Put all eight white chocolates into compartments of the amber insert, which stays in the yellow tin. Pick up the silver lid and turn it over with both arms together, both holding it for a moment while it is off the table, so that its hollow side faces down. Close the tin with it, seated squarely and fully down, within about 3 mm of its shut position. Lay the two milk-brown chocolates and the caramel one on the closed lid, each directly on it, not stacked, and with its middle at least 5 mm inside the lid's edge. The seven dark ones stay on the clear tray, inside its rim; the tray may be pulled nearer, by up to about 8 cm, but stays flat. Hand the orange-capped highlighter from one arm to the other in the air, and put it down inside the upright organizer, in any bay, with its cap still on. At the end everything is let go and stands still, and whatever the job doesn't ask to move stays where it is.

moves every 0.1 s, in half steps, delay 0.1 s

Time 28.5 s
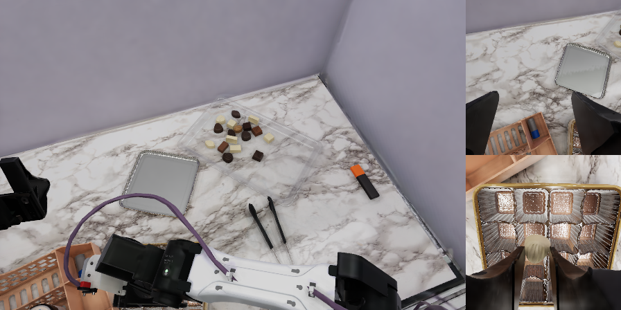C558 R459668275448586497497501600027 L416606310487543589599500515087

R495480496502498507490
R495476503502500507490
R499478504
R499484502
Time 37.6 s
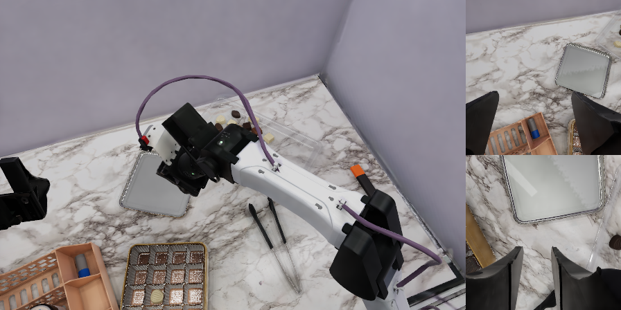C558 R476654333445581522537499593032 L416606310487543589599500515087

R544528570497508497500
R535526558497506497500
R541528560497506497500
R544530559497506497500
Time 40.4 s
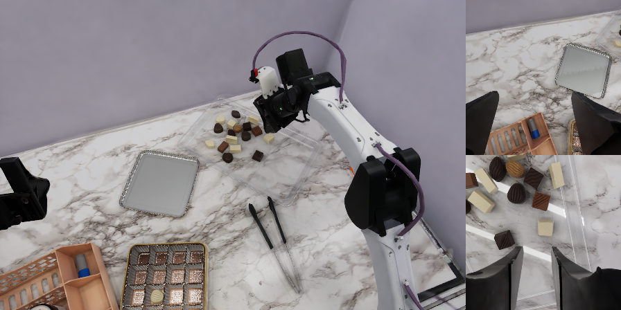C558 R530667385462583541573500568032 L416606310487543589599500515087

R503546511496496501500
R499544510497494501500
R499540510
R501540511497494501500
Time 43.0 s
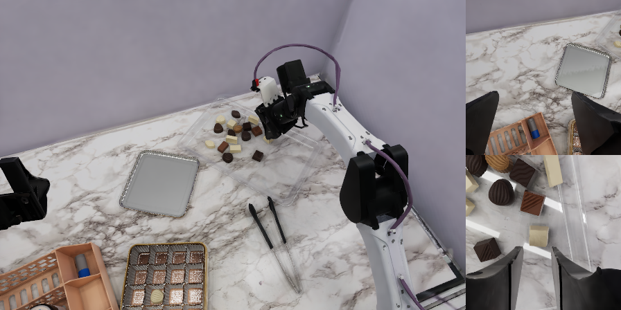C558 R531678387462585537572503569032 L416606310487543589599500515087

R500494500
R500494500
R500492500
R500494500
R500494500
R495504503501504498500
R492514504
R492522506499506497500
R496522507499506497500
R493526508
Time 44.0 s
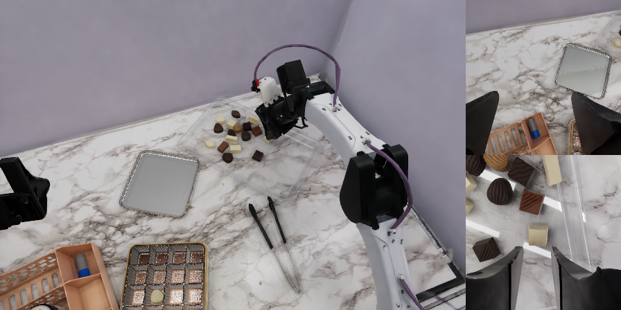C558 R531678387462585537573502569032 L416606310487543589599500515087

R491532508
R489538509
R486540510498504499500
R489542509
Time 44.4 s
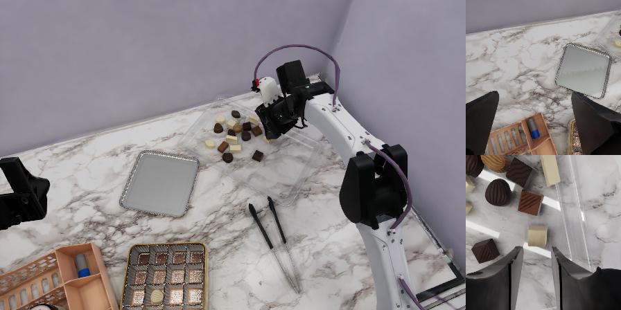C558 R531679387463585538573502568032 L416606310487543589599500515087

R489542507
R491532509
R490524511
R491522509
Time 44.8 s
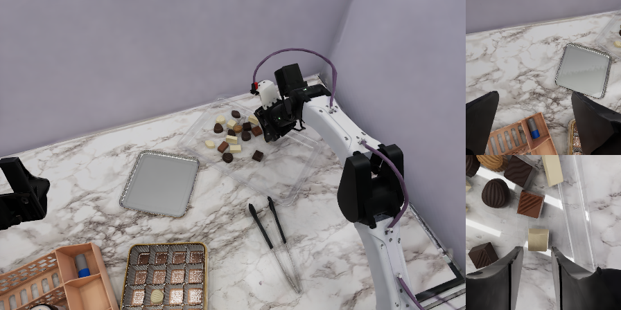C558 R531682387463585536574503568032 L416606310487543589599500515087

R491522508
R491524508
R493524508
R494522506
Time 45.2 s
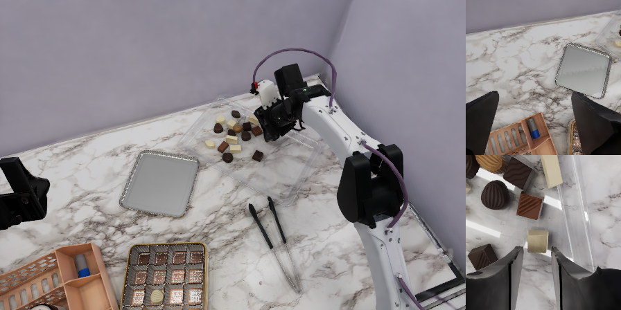C558 R531682387463585537574503568032 L416606310487543589599500515087

R496512507
R497496508
R499488508
R499492504
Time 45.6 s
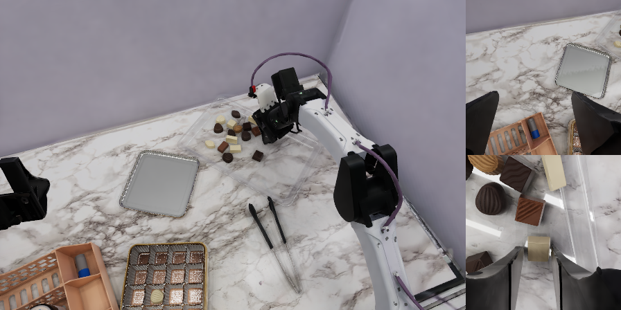C558 R530685388464586537574503567032 L416606310487543589599500515087

R500494500
R500496500
R500496500
hold
hold
R500496500
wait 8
R500498500502500501480
R500498500500500500480
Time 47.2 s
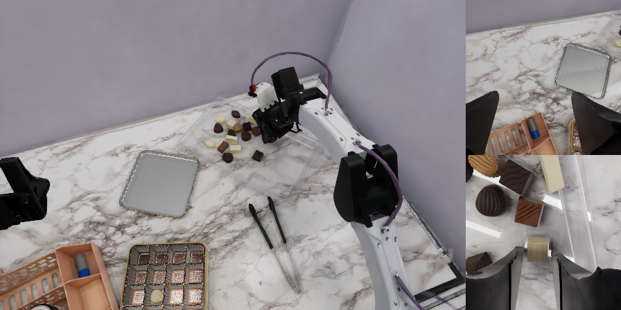C558 R530685388464586537574502567032 L416606310487543589599500515087

R500498500500500500485
R501498498500500500488
R501498498500500500488
R501498498500500500488
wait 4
R503470497504500501490
R504442495506500502490
R499412489509500503490
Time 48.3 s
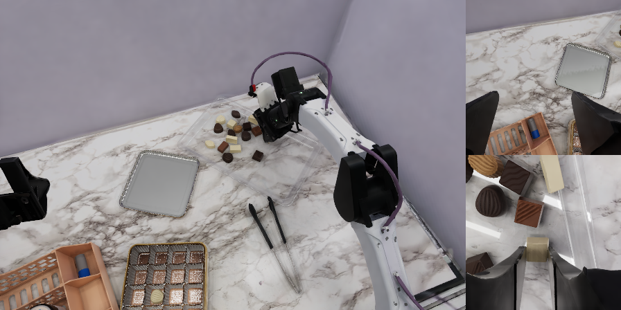C558 R530685388464586537574502567024 L416606310487543589599500515087

R494386485511498504490
R473394468509494503490
R451418450506488502490
R436448439500486500490
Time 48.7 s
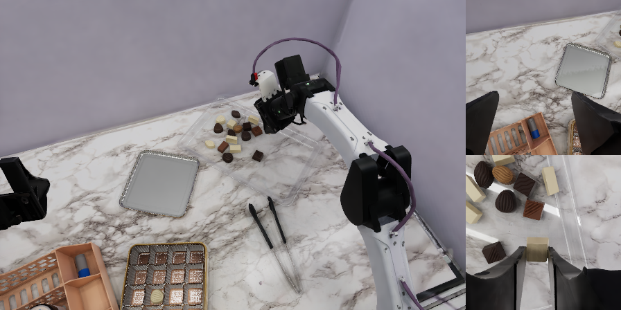C558 R528671387462582543574499568024 L416606310487543589599500515087

R429476430496484499490
R430486430494484498490
R437484430496486499490
R458478450498490499490
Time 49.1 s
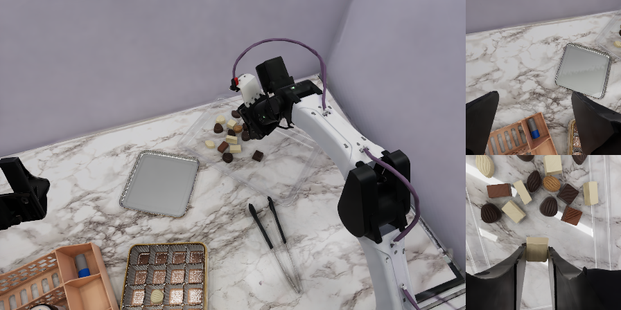C558 R516667378457582538566500575024 L416606310487543589599500515087

R458472450500490500490
R454468449502490501490
R448470436500488500490
R455476445500490500490
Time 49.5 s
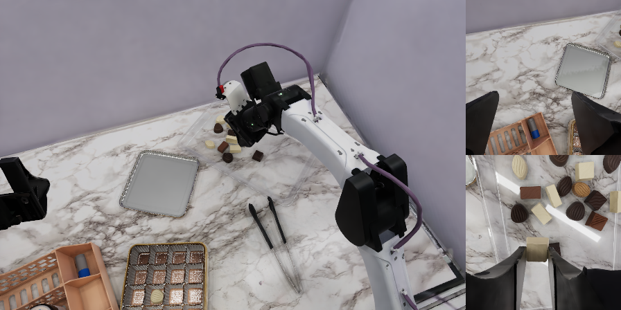C558 R508665370455582535561500579024 L416606310487543589599500515087

R451474444502488501490
R456476443502488501490
R450478435502488501490
R458478450502490501490
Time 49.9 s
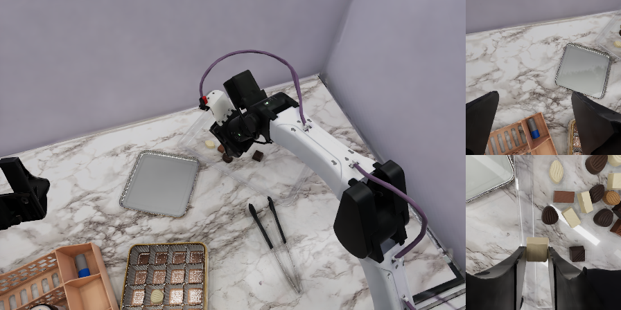C558 R500663361453583530555500584024 L416606310487543589599500515087

R453474446503488503490
R453476444503488503490
R452478435503488503490
R460478449503490503490
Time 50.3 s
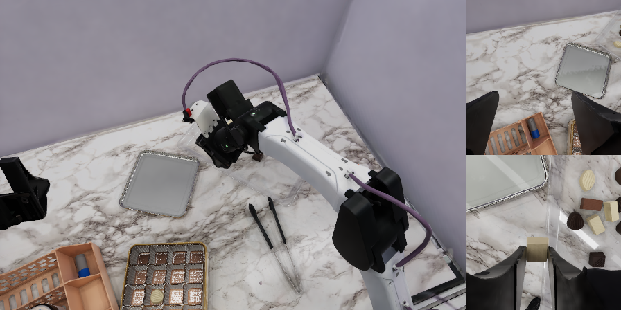C558 R493662353451583527549500587024 L416606310487543589599500515087

R455478445503488503490
R456480443503488503490
R455482434502486501490
R464484444502488501490
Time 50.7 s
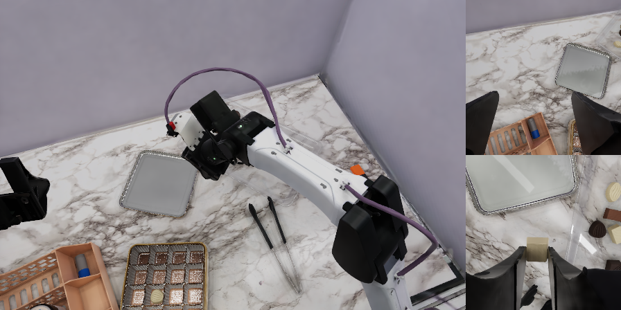C558 R485661343449583523541500591024 L416606310487543589599500515087

R461482441503488503490
R464486437501488503490
R461488428502486501490
R464486444501488503490
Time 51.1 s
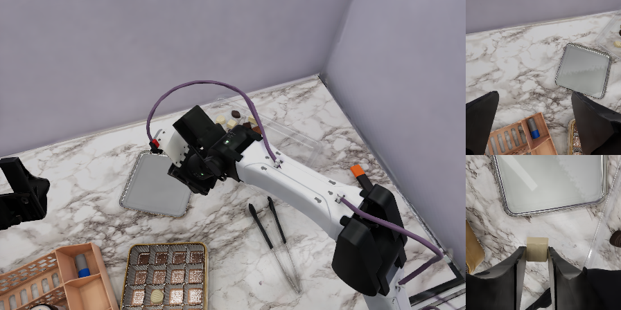C558 R479660333447583519533500594024 L416606310487543589599500515087

R464488437503488503490
R467492436501488503490
R463492427501486503490
R467488442503488503490
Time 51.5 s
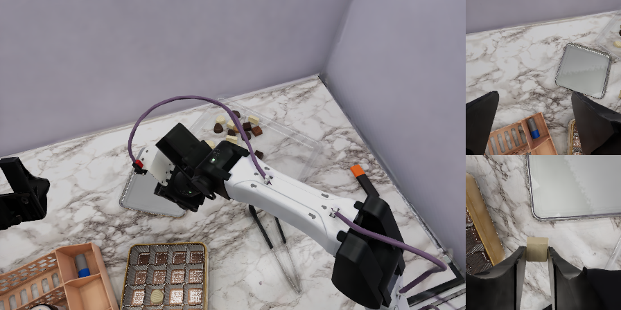C558 R473660324446583515526500596024 L416606310487543589599500515087

R466490438503486503490
R469492435503486503490
R469494429503486503490
R473492441501488503490
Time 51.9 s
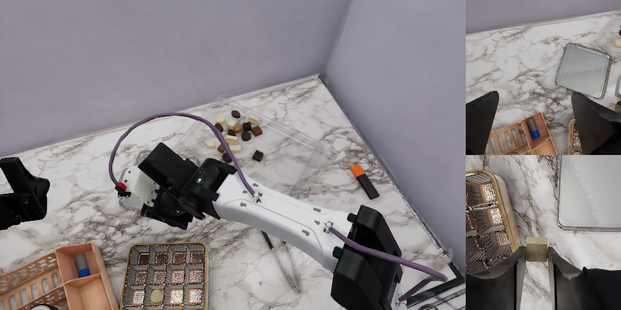C558 R467660313445583510518500598024 L416606310487543589599500515087

R473492434501486503490
R473490434501486504490
R473492423501484504490
R477492435501488504490
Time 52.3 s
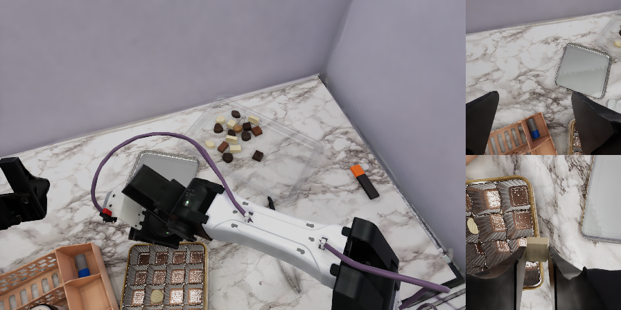C558 R463661303444583505509500600024 L416606310487543589599500515087

R479494430501486503490
R479496430501486503490
R481498430501488503490
R487520445501490498490
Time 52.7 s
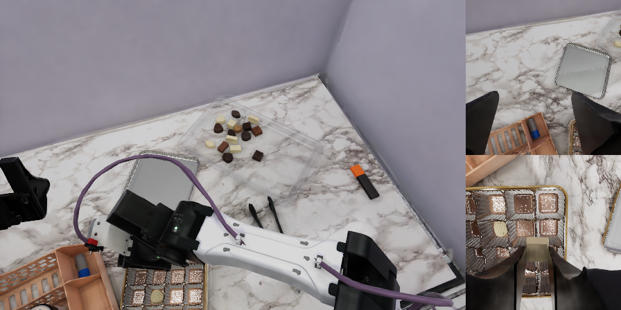C558 R459662291444583500500500600024 L416606310487543589599500515087

R492534468499496496490
R498532493
R499536504497502495490
R500544506498502493490
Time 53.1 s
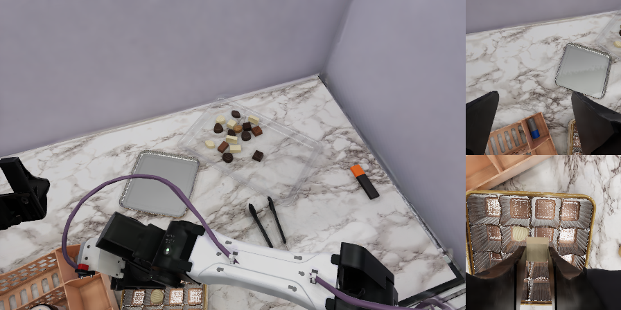C558 R457664282444583497494500600024 L416606310487543589599500515087

R502550507497502491490
R502558507497502489490
R504564508496502488490
R504566508496502488490
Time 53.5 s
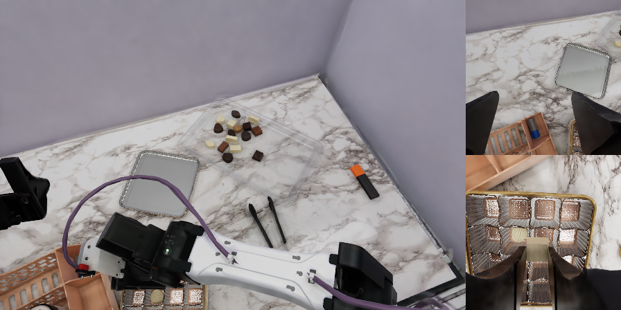C558 R457665283445583497494500600024 L416606310487543589599500515087

R502556507497502491490
R504554508497502491490
R504554508497502491490
R506558508497502489490
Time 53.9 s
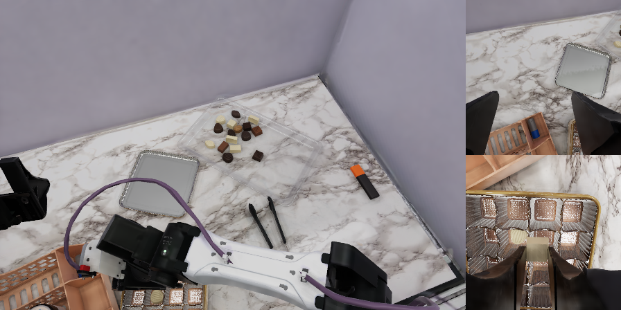C558 R457667283446584496494501600024 L416606310487543589599500515087

R508560509497502489490
R509556509497502489490
R508548509497502491490
R508546509497502491490
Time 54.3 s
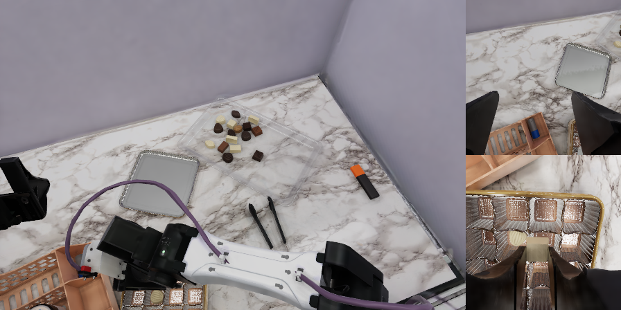C558 R457669283447585496494501600024 L416606310487543589599500515087

R508546509497502491490
R508544509497502491490
R508540509499502491490
R508524509
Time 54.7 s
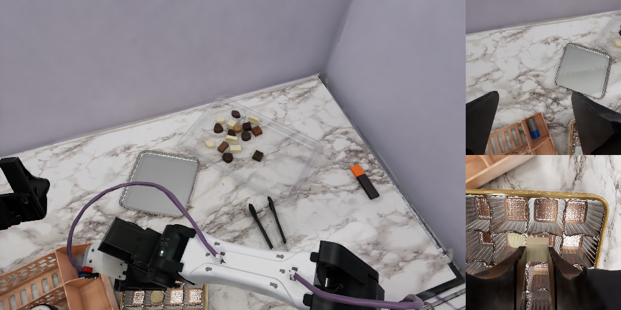C558 R457672283448586495494502600024 L416606310487543589599500515087

R506522506
R507522504
R505512504499500496490
R504502501501500498490
R502492501
R500482500
R500474500501500503490
R502464501502500507490
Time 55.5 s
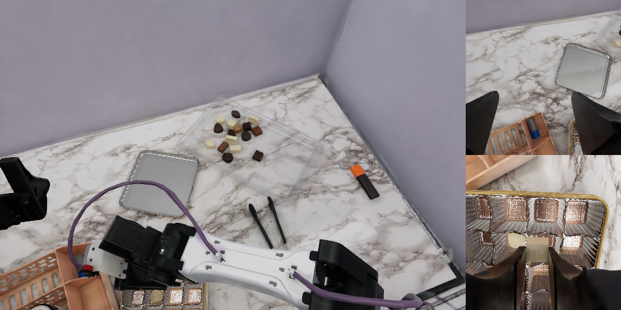C558 R457672283448585495494503600024 L416606310487543589599500515087

R502466501502500507490
R502466501502500507490
R502466501504500506490
R502466501504500506490
R501466503504502506490
R502466501502500507490
R502468501502500507490
R502468501503500505490
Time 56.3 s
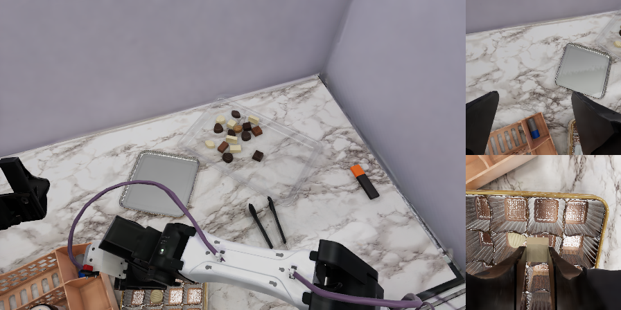C558 R457672283448585495494503600024 L416606310487543589599500515087

R497468501503500505490
R496472501
R496480499
R496488499
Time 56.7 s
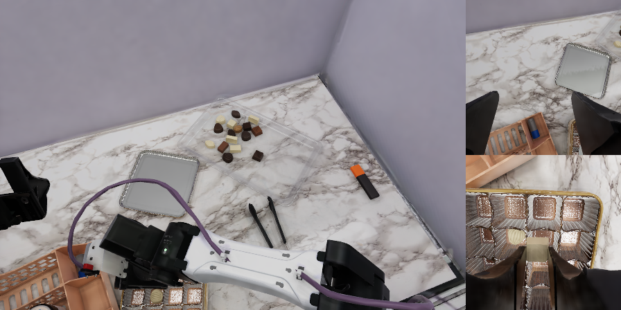C558 R457669283447585496495501600024 L416606310487543589599500515087

R496494499
R496496499
R496494501
R494494500
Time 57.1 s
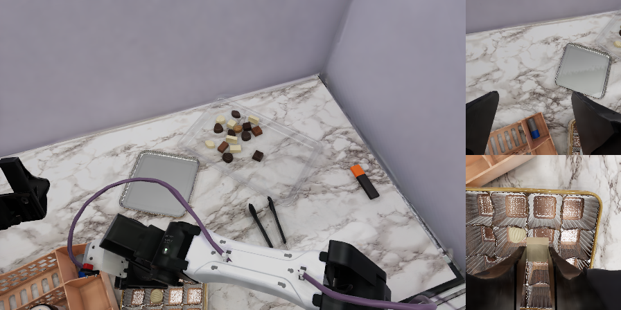C558 R458669283447585496495501600024 L416606310487543589599500515087

R496496501
R496500499
R499504497
R499504497
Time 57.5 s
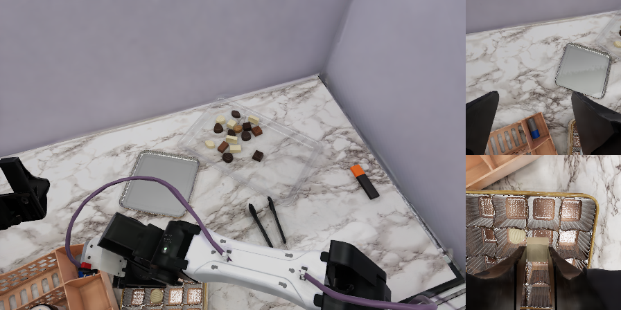C558 R457668283446584496495501600024 L416606310487543589599500515087

R501504498
R501504498
R501504498
R501504498
R501504498
R501504504
R503504509500502500490
R505504516
R505504516
R505504516
R503504511
R503504505
R501504504
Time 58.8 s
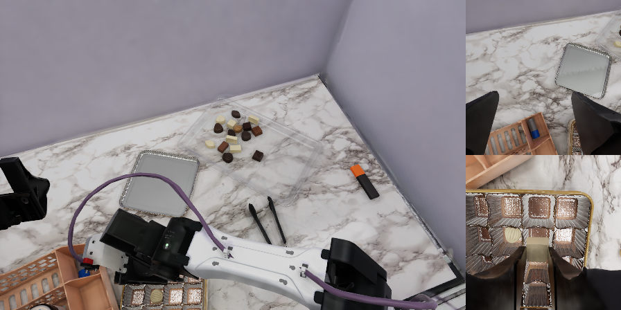C558 R457668285446584497496501600024 L416606310487543589599500515087

R501504504
R501504503
R501504503
R500504500
R501504498
R501504498
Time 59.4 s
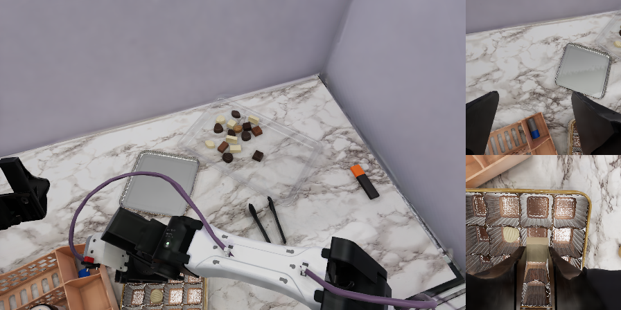C558 R458668286446584497496501600024 L416606310487543589599500515087

R501504498
hold
R500504500
R500504500
R501504498
R501504498
R503504499
R503504499
R503504499
hold
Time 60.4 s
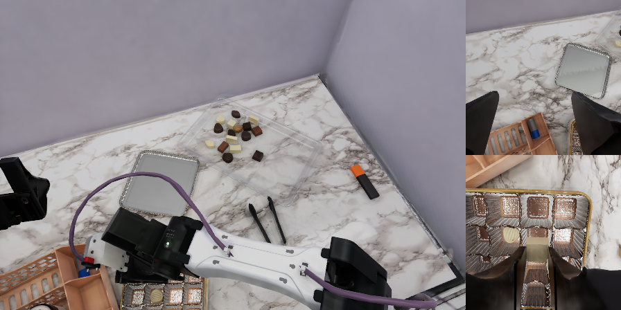C558 R458668286446584497496501600024 L416606310487543589599500515087

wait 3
R497510495501500498490
R497518491
R497520489499500496490
R501526492500500494490
R499526496498500493490
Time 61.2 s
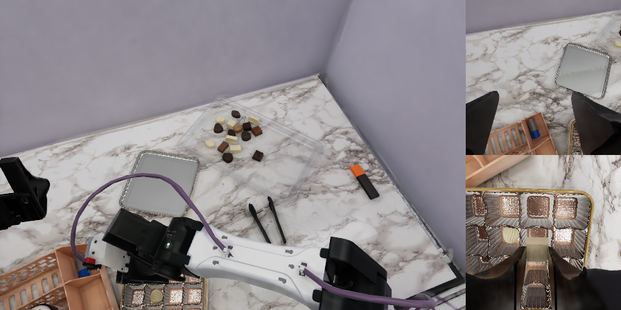C558 R458669285446584497496501600024 L416606310487543589599500515087

R499528496498500493490
R499532496498500493490
R501538496499500491490
R499542496499500491490
R499544496497500491490
R499540497499500491490
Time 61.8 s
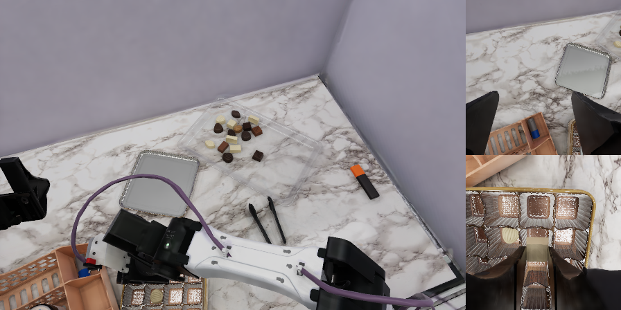C558 R458670285447585497496501600024 L416606310487543589599500515087

R499532497498500493490
R499526497
R499522497
R497522497
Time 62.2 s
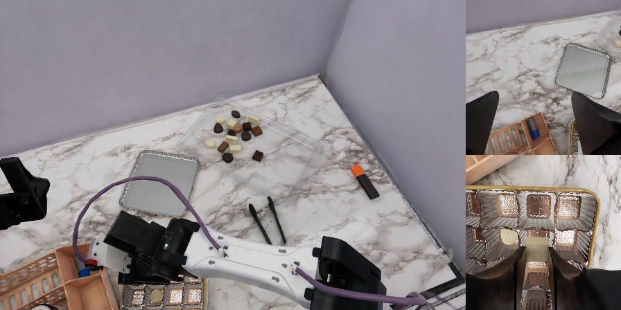C558 R458672285448585496496502600024 L416606310487543589599500515087

R497520497
R498512499
R496500499
R496490499
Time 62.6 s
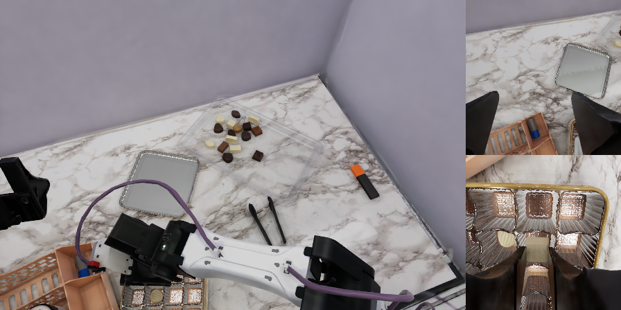C558 R459676285451587495496503600024 L416606310487543589599500515087

R496488501
R496488501
R496488501
R496490499
R498492499
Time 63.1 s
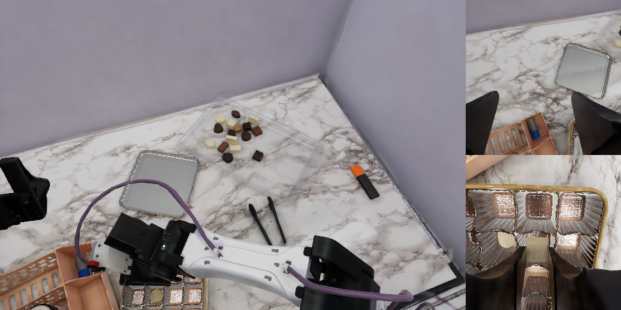C558 R458676285450587495496503600024 L416606310487543589599500515087

R501496498
R501496498
R501496498
R500496500
R500496500
R500496500
R500496500
R500496500
R500496500
R500496500
R500496500
R500496500500500500514
R500496500500500500505
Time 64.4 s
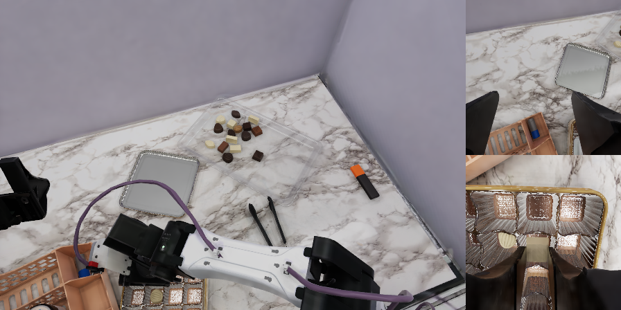C558 R458676285450587496496503600024 L416606310487543589599500515087

R500496500
hold
hold
hold
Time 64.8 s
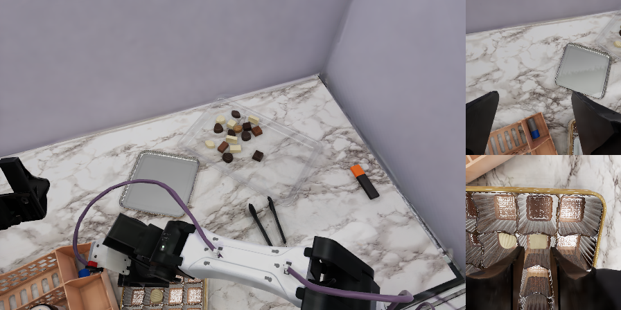C558 R458675285450586496496502600029 L416606310487543589599500515087

hold
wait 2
R500474500503500505500
R500448500503500509500
R502420501505500516500
